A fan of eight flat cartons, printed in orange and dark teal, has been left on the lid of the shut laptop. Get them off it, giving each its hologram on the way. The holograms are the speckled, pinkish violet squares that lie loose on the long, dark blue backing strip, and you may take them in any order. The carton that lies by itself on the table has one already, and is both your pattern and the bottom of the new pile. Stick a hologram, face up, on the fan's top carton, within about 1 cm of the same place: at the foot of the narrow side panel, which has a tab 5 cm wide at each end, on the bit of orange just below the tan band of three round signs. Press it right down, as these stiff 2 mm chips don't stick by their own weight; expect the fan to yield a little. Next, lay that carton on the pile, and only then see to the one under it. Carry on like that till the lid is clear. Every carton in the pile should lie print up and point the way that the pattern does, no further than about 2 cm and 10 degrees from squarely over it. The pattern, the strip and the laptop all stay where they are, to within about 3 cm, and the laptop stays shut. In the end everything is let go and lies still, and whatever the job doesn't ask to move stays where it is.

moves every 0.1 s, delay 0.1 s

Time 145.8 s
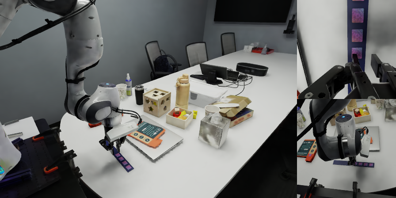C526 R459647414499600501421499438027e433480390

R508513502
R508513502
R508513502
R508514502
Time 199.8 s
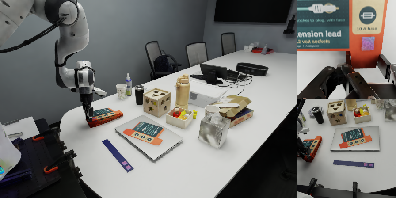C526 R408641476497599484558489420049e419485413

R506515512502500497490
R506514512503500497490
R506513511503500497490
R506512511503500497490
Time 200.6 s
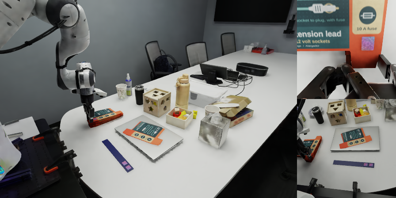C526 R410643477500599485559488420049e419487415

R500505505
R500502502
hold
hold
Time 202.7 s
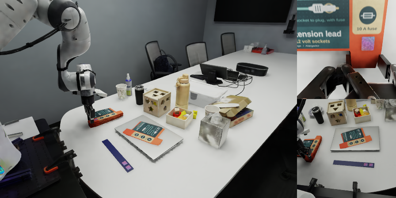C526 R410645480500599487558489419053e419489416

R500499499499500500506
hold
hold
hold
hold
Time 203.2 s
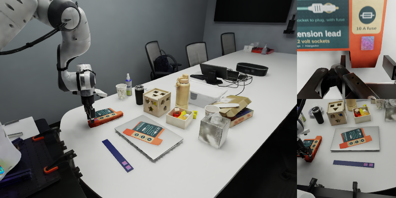C526 R410645479500599487558489419064e419489416

hold
hold
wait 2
R501492497
R504485494
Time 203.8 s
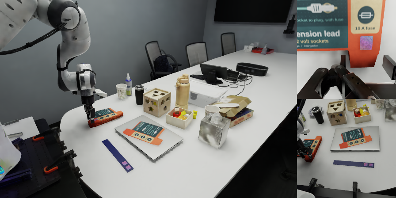C526 R410645479500599486558488419064e419489416

R513478482501504501500
R521473470501508501500
R531473456502520500464
R535474448504530500464
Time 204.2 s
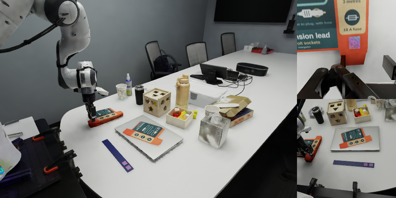C526 R414640475500599485553488416062e420484412

R538478442505539499468
R540481438506544499478
R543484435506546498488
R544486434506546497500
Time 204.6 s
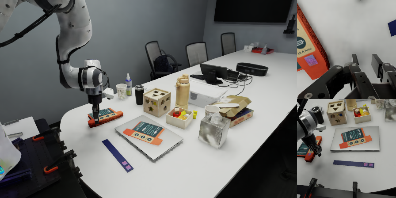C526 R428634459496599488518489402029e423475401

R545489433506547496500
R546491434506547496500
R546495435506547496500
R546498437505547496500
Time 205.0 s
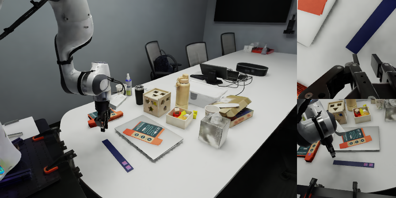C526 R443632438495600493470492405028e424469390

R546504437504545495500
R546508439504543495500
R546518441504532496500
R546528442503521497500
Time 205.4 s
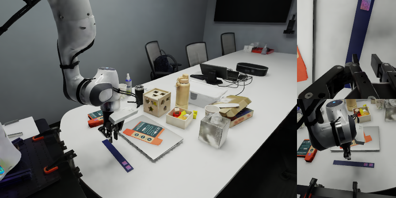C526 R459633417497600497432496427028e427469383

R537536456503512498500
R529543470503506499500
R520541487503500499500
R514537498503498499500
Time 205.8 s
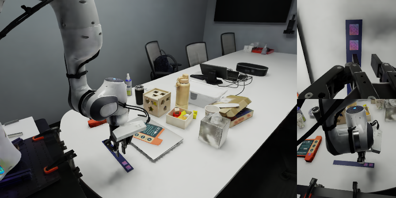C526 R468640401498600497420497440028e434473378

R510530503503497498500
R509524504503496498500
R507519503502496498500
R507515503502496498500
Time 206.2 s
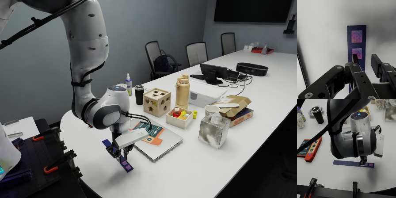C526 R470646400497600498420497440028e438479378

R506513503502496498500
R506512503502496498500
R506512502502496498500
R505513502502496498500
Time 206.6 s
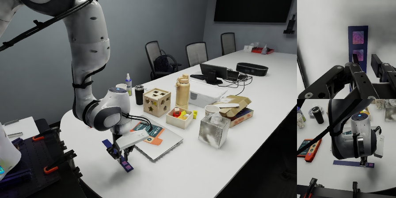C526 R470648400497600498420496440028e439481379

R505513502502496498500
R505513502502496498500
R505513503502496498500
R505513503502496498500
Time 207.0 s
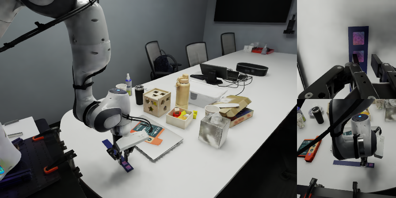C526 R470649400497600498420496440028e440482379

R505512503502496498500
R505511502502496498500
R505510502502496497500
R505509502502496497500
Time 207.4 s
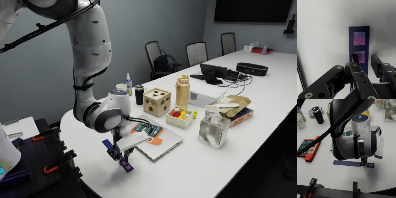C526 R470650401497600498420496440028e440483379

R505509502502496498500
R504508502502497498500
R503507501501497499500
R503506501
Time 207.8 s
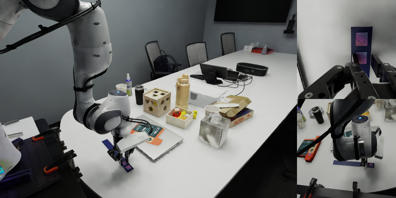C526 R471651401498600499421498439028e440484380

R502503501
R502501501
hold
hold
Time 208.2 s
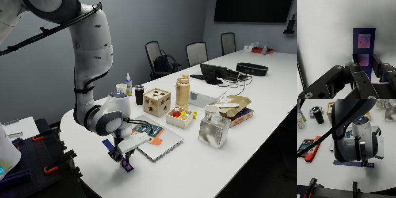C526 R472652401499600500422499438028e441485380

hold
hold
R499500500500500500472
R499501500500500500472
R498501499500500500476
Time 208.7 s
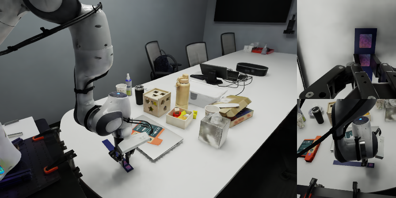C526 R472652401499600500422499438021e441485380

R497501498500500500482
R497499498500500500482
R497497498500500500482
R497489500
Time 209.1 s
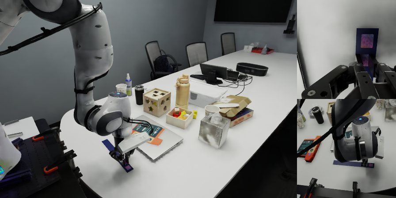C526 R472652401499600500422499437018e441485381

R497481502
R498468512500498500490
R499455523500495500490
R499447543500489500490
R499444556500484500490
R500452568499481500490
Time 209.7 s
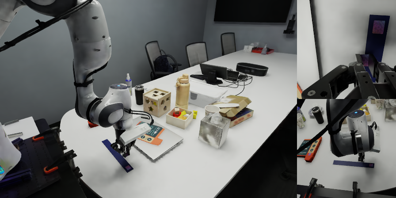C526 R473645411500600502426501432018e438480381

R502462574499480500490
R506478578499480500490
R507492581499481500490
R507504567498487500490
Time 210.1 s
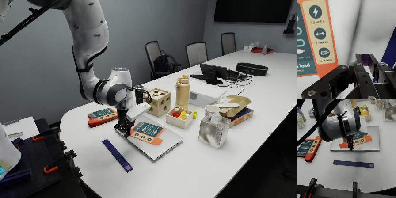C526 R473635434501600503442503419018e434476384

R507514554498492501490
R506519534498497501490
R506519521
R506514510
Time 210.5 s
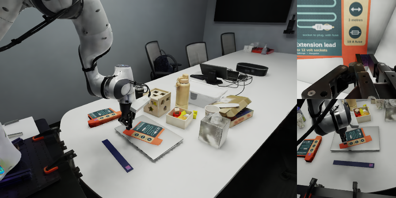C526 R473638451501600503450503413018e435482391

R507510505
R506504502
R505501502
R504499502
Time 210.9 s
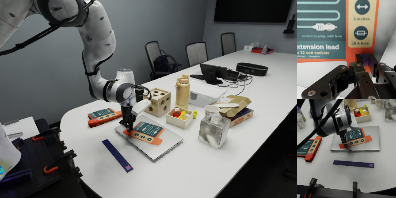C526 R473643452500600503450502413018e437487393

R504499502
R504499502
R504499502
R504499502
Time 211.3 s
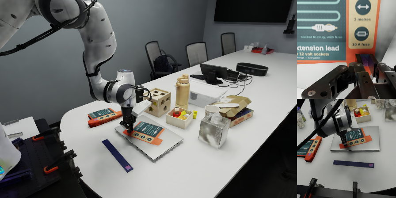C526 R474644452500600502450502413018e437488394

R503499502
R503499502
R503499502
R504498502
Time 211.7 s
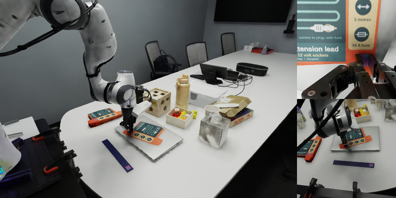C526 R473645452500600502450502413018e437488394

R504497502
R504496502
R504495502
R504495503
R503495502
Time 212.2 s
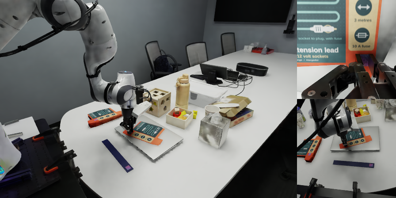C526 R474646452500600502450502413018e437489394

R502496501
R500497499
R499497498
R499498498
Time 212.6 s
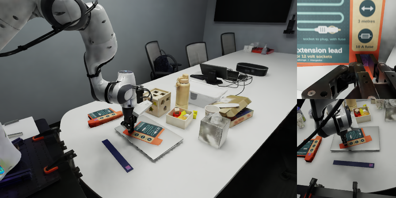C526 R475645453501600502450502413018e437489394

R499498499
R499497499
R499497499
R499497499
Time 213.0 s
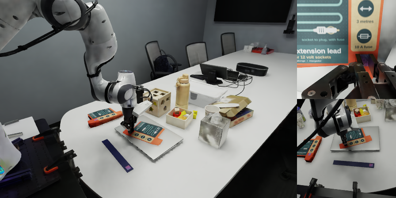C526 R475645453501600501450501414018e437489394

R499498499
R498499499
R498500499
R498500499
R498500499
R498500499
hold
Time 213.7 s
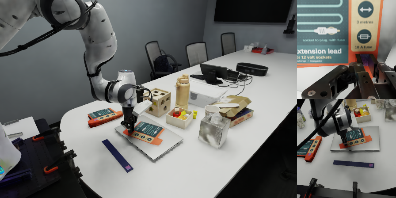C526 R475644452501600501449501414018e437488394

hold
hold
hold
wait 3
R500501500501500500514
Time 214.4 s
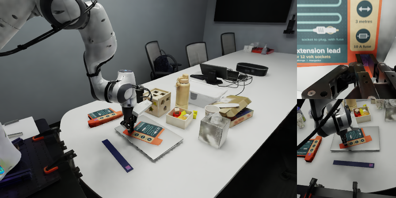C526 R474644452501600501450501414018e437488394

R500502500501500500510
R500502500501500500510
R501501501
R501498501
